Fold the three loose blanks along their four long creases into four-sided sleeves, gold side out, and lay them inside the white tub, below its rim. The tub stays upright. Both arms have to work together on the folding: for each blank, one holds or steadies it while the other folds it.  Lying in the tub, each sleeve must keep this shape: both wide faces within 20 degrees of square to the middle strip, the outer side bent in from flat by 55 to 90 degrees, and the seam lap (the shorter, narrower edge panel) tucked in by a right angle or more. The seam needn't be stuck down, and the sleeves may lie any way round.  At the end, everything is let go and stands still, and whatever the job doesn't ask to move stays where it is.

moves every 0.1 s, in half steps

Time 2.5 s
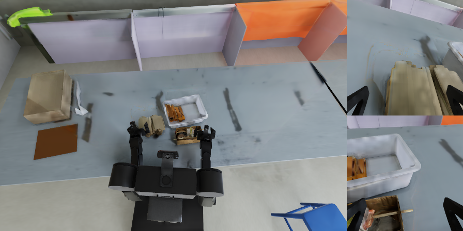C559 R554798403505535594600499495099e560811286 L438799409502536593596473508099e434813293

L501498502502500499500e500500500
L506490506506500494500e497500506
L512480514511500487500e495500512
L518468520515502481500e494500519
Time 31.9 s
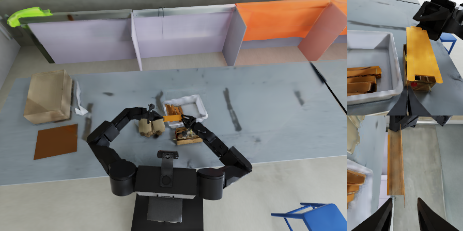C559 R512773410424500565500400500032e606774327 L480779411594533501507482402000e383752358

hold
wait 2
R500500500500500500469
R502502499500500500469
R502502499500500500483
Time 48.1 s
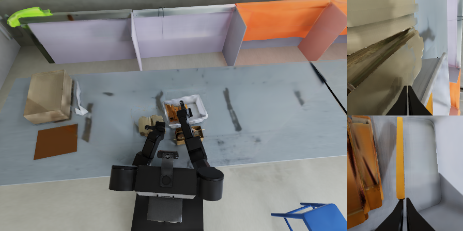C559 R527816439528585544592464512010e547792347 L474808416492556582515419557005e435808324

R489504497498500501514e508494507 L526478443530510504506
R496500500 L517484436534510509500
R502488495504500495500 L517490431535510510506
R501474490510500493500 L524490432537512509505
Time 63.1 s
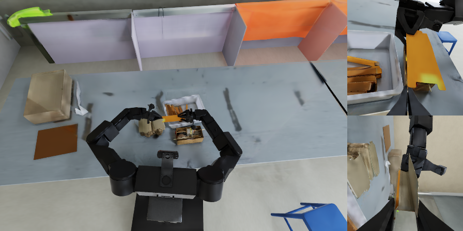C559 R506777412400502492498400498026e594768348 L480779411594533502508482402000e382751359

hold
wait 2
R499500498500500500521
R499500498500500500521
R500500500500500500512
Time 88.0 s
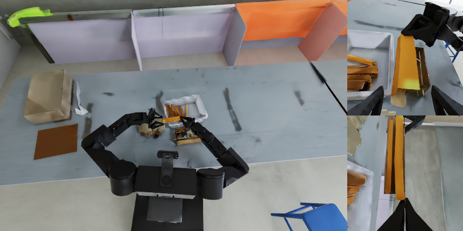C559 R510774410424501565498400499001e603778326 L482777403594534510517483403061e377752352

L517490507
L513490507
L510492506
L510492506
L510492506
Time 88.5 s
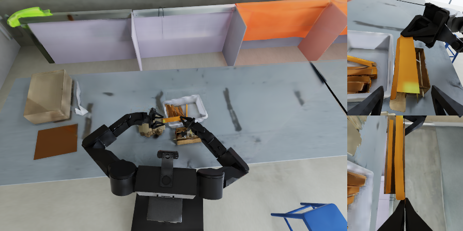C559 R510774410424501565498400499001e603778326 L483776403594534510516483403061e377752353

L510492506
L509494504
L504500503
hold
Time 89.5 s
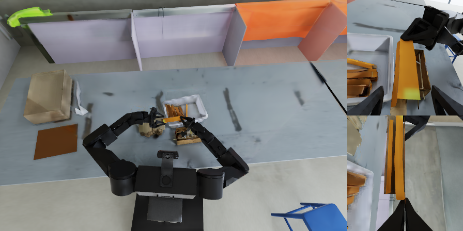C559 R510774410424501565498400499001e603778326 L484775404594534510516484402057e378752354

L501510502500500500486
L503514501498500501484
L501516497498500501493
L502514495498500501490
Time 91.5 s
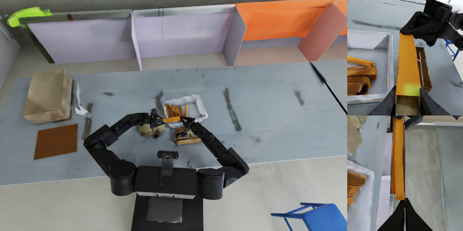C559 R510775411424501565498400499001e603778326 L484779403594534509516484403026e379753354

L496500502
L496498502
L496498502
L496500502500498500518
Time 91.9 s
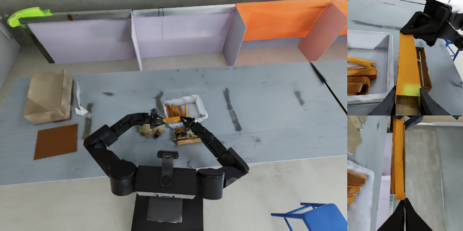C559 R510775411424501565498400499001e603778326 L484779403594534510516484403029e379753354

L498498501500500500518
L497498499500500500511
hold
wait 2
L486496499
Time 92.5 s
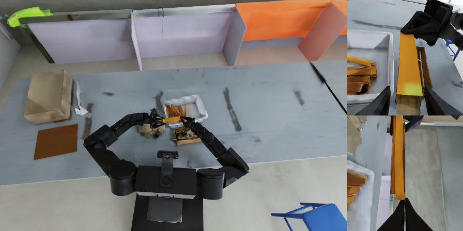C559 R510775411424501565498400499001e603778326 L484779403593534510516484403043e379753354

L476494497
L471494497
L483496498
L489494497
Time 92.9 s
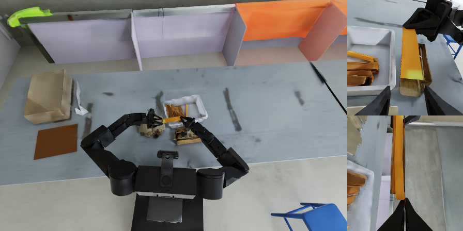C559 R510775411424501565498400499001e603778326 L479779403593535510517484403043e376751352

L491494496
L486492496
L485492497
L486492496
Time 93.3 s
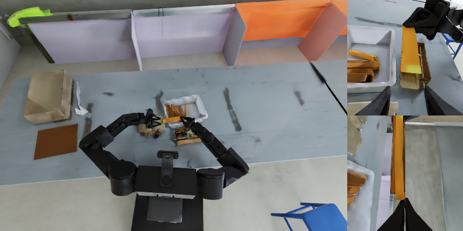C559 R510775411424501565498400499001e603778326 L477779403593535510517484403043e375750351

L491492496
L495494496
L500494496
L503494496
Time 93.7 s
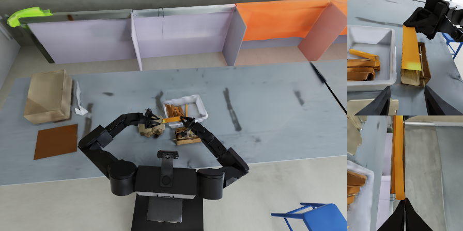C559 R510775411424501565498400499001e603778326 L475778403593535510517484403043e374750350

L503496496
L503496496
L503496496
L503498496
hold
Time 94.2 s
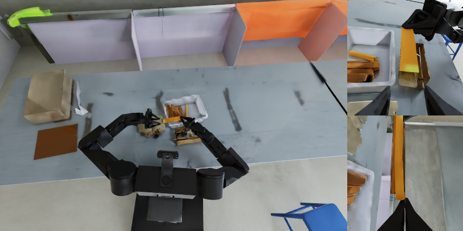C559 R510775411424501565498400499001e603778326 L476778402593535510516484403043e374750350

hold
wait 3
L495512496
L491524491
L491536491501500502477
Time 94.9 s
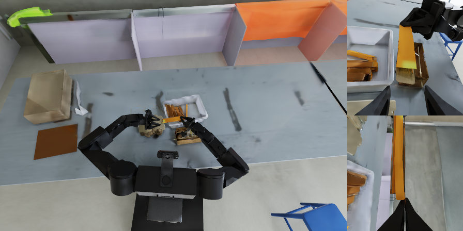C559 R510775411424501565498400499001e603778326 L475780401594534509516484403038e373751349

L495534496501498502477
L498522501501498502488
L505516504501500502482
L510512506501500502481
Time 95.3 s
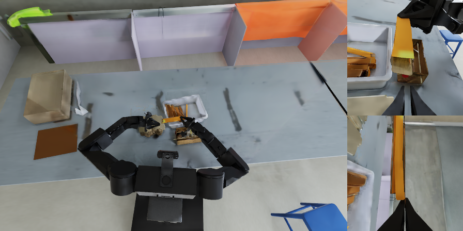C559 R510775411424501565498400499001e603778326 L475783400594534510516484403004e373752348

L513514507500498500493
L521510505
L523508504
L523502504
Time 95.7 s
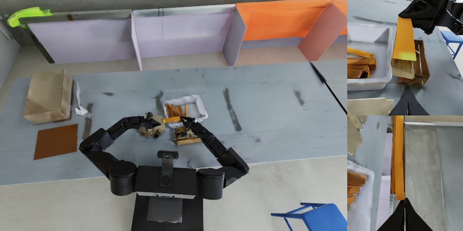C559 R510775411424501565498400499001e603778326 L477784400594533510517484403000e374753348

L516502505
L513500502
L510502501
L510500501
L509502504
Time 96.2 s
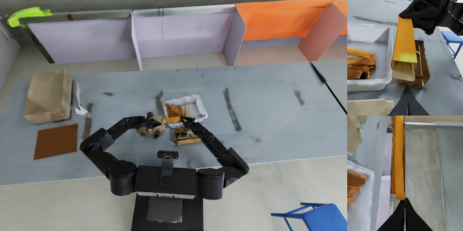C559 R510775411424501565498400499001e603778326 L478784400594533510517484403000e375754349

L509502504
L506500503
L500500504
L498500505
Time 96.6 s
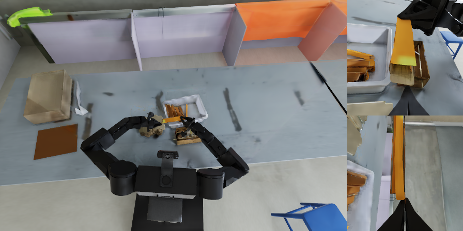C559 R510775411424501565498400499001e603778326 L479784400594533510516484403000e375754349

hold
hold
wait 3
L501492502
L501488502
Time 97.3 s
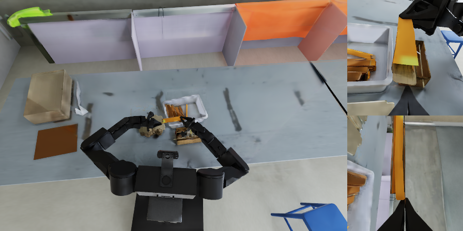C559 R510775411424501565498400499001e603778326 L479784401593534510517484403000e376754350

L501484502
L502482499
L502482499
L499484498
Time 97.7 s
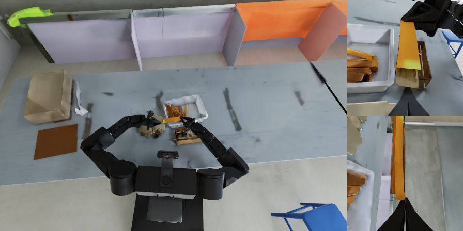C559 R510775411424501565498400499001e603778326 L479783402593535511517484403000e376753350

L500488496
L500492496
L499492494
L499492494
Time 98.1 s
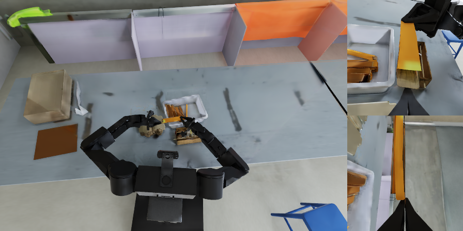C559 R510775411424501565498400499001e603778326 L479782402593534511517484403000e376753350

L499492494
L500494496
L500496496
L499498498
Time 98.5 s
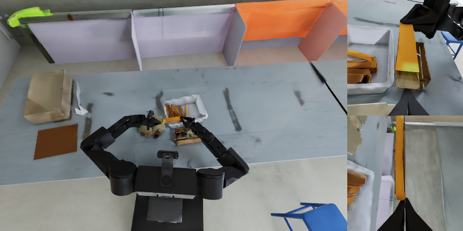C559 R510775411424501565498400499001e603778326 L479782401593534510517484403000e375753350

hold
hold
hold
hold
hold
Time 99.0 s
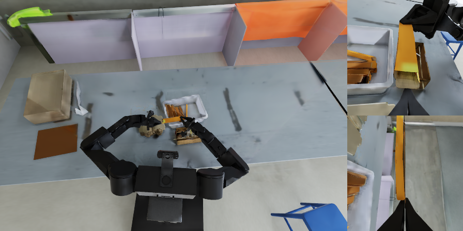C559 R510775411424501565498400499001e603778326 L479782401593534510516484403000e375753350

L497504499500502500500
L497508499502504499500
L496514505504510495514
L494520510506516494512
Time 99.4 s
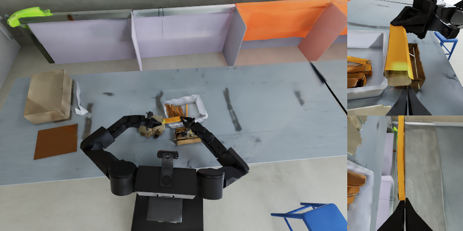C559 R510775411424501565498400499001e603778326 L478781399595531503508486401007e376753351

L495518521505516493534
L504512520506520490524
L505508522508520489538
L505504527507518487526
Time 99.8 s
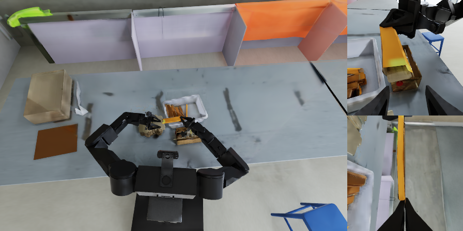C559 R510775411424501565498400499001e603778326 L478782399597523488490492401052e381755355

L508494523506518490514
L514488522504516491500
L518484520505510493500
L519486519
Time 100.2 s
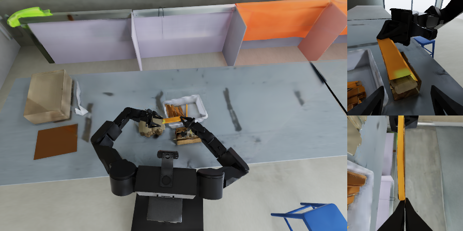C559 R510775411424501565498400499001e603778326 L479779401596518479479496402059e386756360

L515492510
L515492506
L512502500
L510508497e507492510
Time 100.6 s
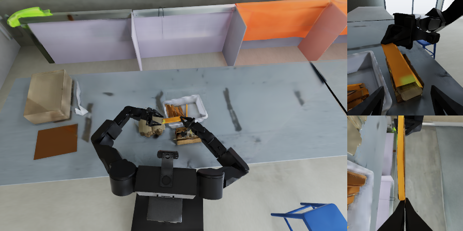C559 R510775411424501565498400499001e603778326 L480776403596517480480497402059e387754361

L510508497e507494510
L505510497
L504508498
L504508498
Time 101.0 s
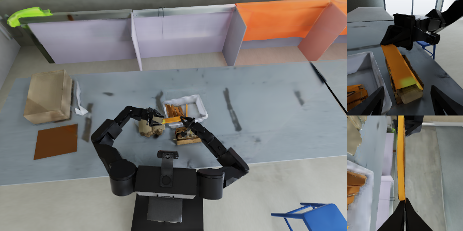C559 R510775411424501565498400499001e603778326 L481776403596517479480497402059e387753362

L504506500
L502506499
L502506499
L504504498
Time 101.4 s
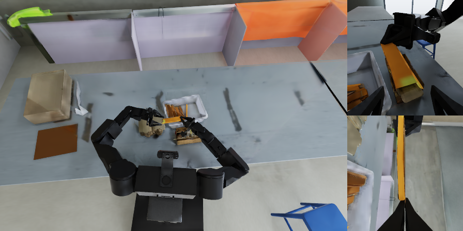C559 R510775411424501565498400499001e603778326 L481777403596518479480497402059e387753362

L504504498
L504502498
hold
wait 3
L504500500500502500494
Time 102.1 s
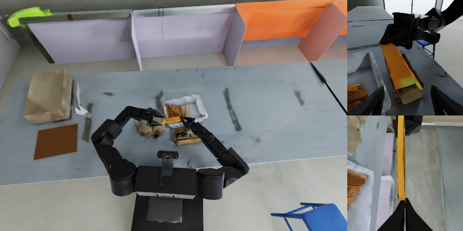C559 R510775411424501565498400499001e603778326 L481777402596518479479497402058e388753362

L511498499500502500494
L507500501500500500490
L501498502500500500494
L497496504
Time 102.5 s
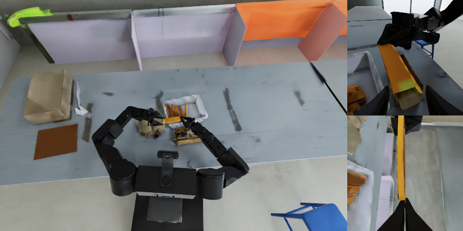C559 R510775411424501565498400499001e603778326 L483778402596518478478496403046e388754362

L497496504
L497496504
L497498504
L497498504
L497496504
L497498504
L497498504
L497498504
L499498503500498500491
L499498503500500500491
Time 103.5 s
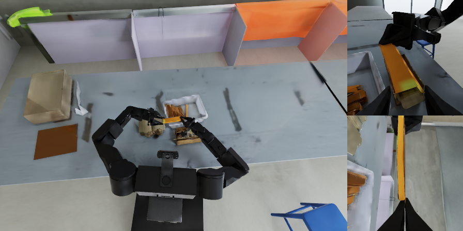C559 R511775411424501565498400499001e603778326 L483777402596518478479497402040e388754363

L499498498500500500488
L498500501500500500493
L501498497499500498495
L500500500500500500495
L501500497500502500495e499492503
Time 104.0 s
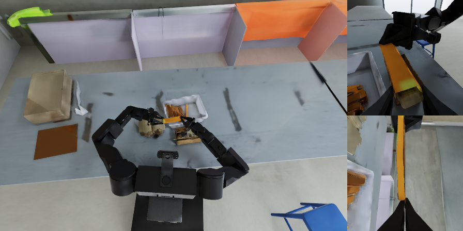C559 R511775411424501565498400499001e603778326 L482777403596518478479497402036e388754363

L500500500500500500505
hold
hold
hold
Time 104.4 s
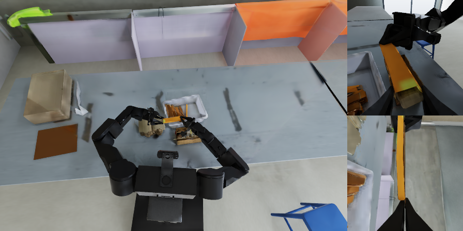C559 R511774411424500565498400499001e603778326 L482777403596518478479496402035e388753363

hold
hold
hold
hold
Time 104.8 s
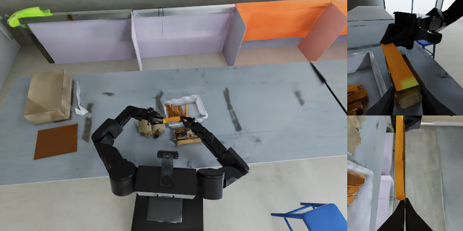C559 R511774411424500565498400499001e603778326 L482777403596518479479496402033e388753363

hold
hold
L501500497500502500490
hold
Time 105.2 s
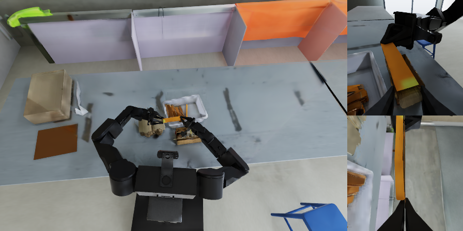C559 R511774411424500565498400499001e603778326 L482777403596518479479496402033e388752363

L502500499500500500504
hold
hold
hold
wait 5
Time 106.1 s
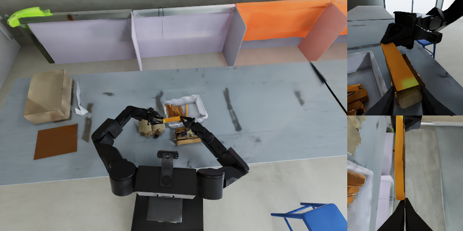C559 R511774411424500565498400499001e603778326 L482777403596518479480496402033e388752363

L501500497500500500514
L501500497500500500510
L500500500500500500506
L498502505
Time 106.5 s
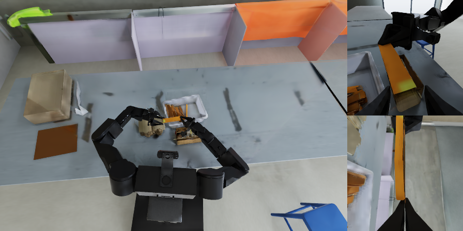C559 R511774411424500565498400499001e603778326 L483777402596518478478497402043e388752363

L497502506
L497502506
L498502505500498500514
L497502504499500498514
L497502504499500498508
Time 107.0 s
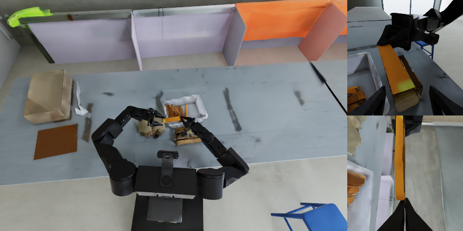C559 R511774411424500565498400499001e603778326 L483777402596517477478497403055e388752363

L498506505
hold
hold
L490500499496490505500
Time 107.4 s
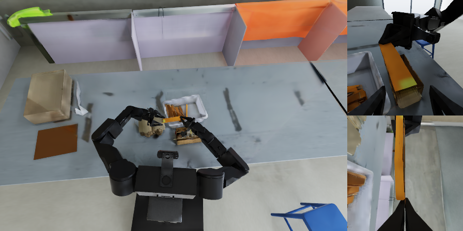C559 R511774411424500565498400499001e603778326 L482777404596518480481496402056e387752362

L480500497493482508500
L468504479492488511500
L474504482495492507500
L487502484495490507500
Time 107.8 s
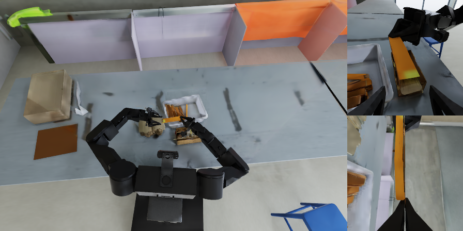C559 R511774411424500565498400499001e603778326 L479777404597522491492491401056e382749359

L490498485491484509500
L481502478489482513500
L480502477489480513500
L486502474488482511500
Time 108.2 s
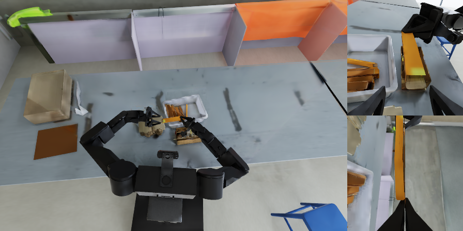C559 R511774411424500565498400499001e603778326 L476777405595531505510485402056e376746354

L488502470488484511500
L492506473492492507500
L497504474
L498508483
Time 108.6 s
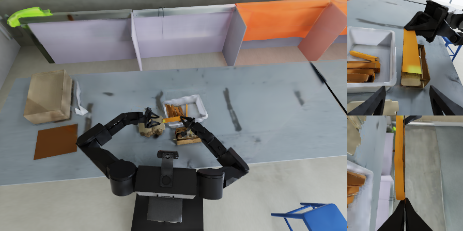C559 R511774411424500565498400499001e603778326 L475776403593535510517483403056e373744352

L496508489
L496508489
L496508489
L497506490
L497502495
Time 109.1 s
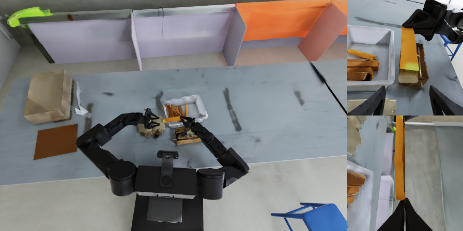C559 R511774411424500565498400499001e603778326 L475777402593535509517481403056e373745351

hold
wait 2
R516500505489512504500 L488494500496486493494
R532498512475522509500 L478486501493472483494
R530490509474524512500 L469492497492468481491
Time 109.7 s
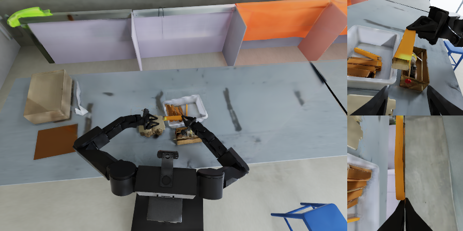C559 R514775413431506572502401511001e603778326 L472777403594528521528475407048e370745347

R527492508476524511500 L471492502492468481495
R515500508474524512500 L475496509494468481491
R509504509473524513500 L473504513494468481494
R495500507475522516500 L469510515492468481491
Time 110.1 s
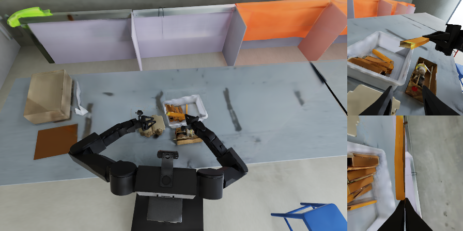C559 R519777416446518582512405529001e602780325 L466778405589517542546465418036e366747339

R495502507475524513500 L470510516493468483494
R499504510474524514500 L468508517492468481491
R499502510474524514500 L470506516492468481495
R500502513475524513500 L470508516489470481493
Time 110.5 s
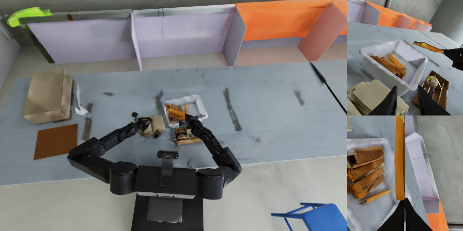C559 R521779418461532586526414544001e595785328 L459781409578510562558452434025e364750335

R500500516475524513500 L474506514489472479495
R503504519474526514500 L476506515486474478494
R506502524474526514500 L482504512482478476500
R507498526475526513500 L486502512482480476495
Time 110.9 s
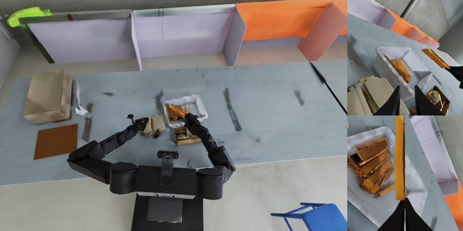C559 R522782420474546584542427553001e587789331 L453783412566507574560435453017e364753332

R507498526475526513500 L487500514483480473500
R504500525474526514500 L491500512483480473495
R505502527473526513500 L493504513481480474500
R506504528477528512500 L495500512482480471500
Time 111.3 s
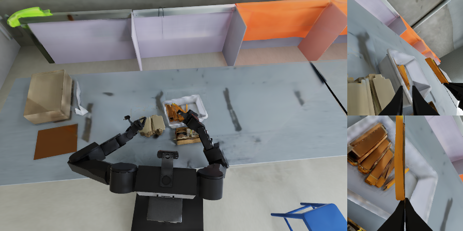C559 R523783423484560579555439557001e580791335 L449785414556508582554421471012e364755330

R509506529481530511500e446510527 L495500512482480471500
R511518528483534507500 L495502512483480473500
R515522535489538506500 L493502513483480473500e515542485
R519528535492538502500 L494500515482482471495e516548480
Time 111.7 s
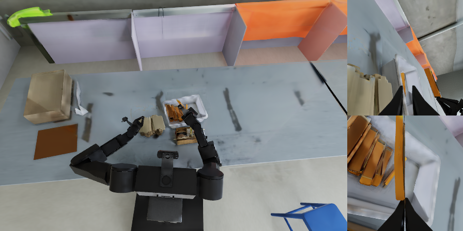C559 R526787428499567574571448548001e570793339 L445787417544512589541409491012e365759328

R524532535494540501500 L493500513483480468495
R521532534494540501500 L493502517481480474493
R518534533494538501500 L494506519479480477500
R517532536493538499500 L499512523476482481500e566614462
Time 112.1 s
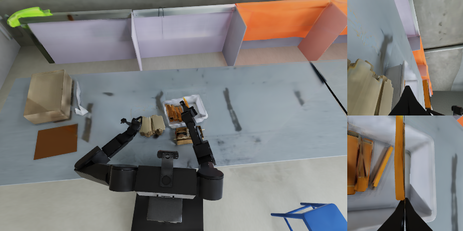C559 R532794435523570568583449524001e560794342 L441791419532524592525404516000e370769324

R521534534491540500500 L507514526471482477500e588630466
R519534535491540500500 L505514529472480479500
R519536535491540500500 L497508536474480482500
R510524522494522501500 L495520532472482486500e589568517
